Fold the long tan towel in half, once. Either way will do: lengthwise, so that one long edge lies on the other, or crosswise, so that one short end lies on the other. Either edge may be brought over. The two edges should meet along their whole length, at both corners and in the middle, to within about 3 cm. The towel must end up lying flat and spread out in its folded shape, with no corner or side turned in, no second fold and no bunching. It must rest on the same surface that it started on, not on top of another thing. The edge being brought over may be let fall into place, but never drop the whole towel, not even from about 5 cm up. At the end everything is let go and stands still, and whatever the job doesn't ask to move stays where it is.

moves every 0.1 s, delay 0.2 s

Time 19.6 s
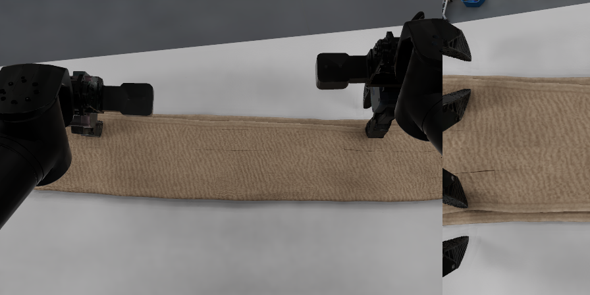C561 R568708378501598519503481598040e576616284 L444706381502588547497547412040e430619271

R500502498 L499502499
R500502498 L499502499
R500503498 L499502499
R500502498
R500502498
R500502499
R500502499
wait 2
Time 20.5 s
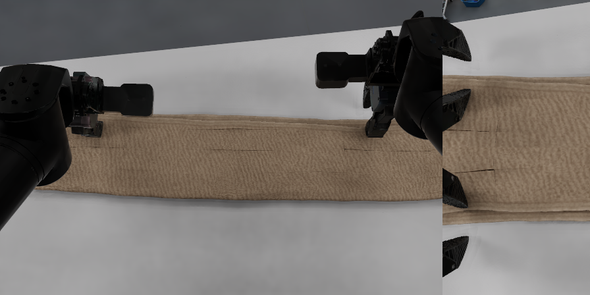C561 R568708378501598519503481598040e575616285 L444706381502588547497548412040e430619271

hold
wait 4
R501502497499498500500 L500503490496499500500
R501503495498497500500 L501505480491497500500
R502503492496495500500 L502507470486495499500
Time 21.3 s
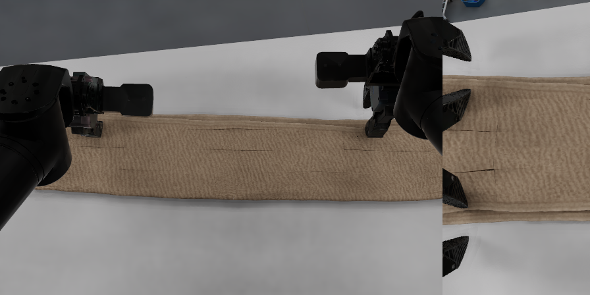C561 R568708378501598519502481598040e574616285 L444706381501588547498547412040e430619271

R503503490495495500500 L503507466484495499500
R503503492496497499500 L504506476489497499500
R503503493497497499500 L504505480491497499500
R503502493497497499500 L504505477490497499500
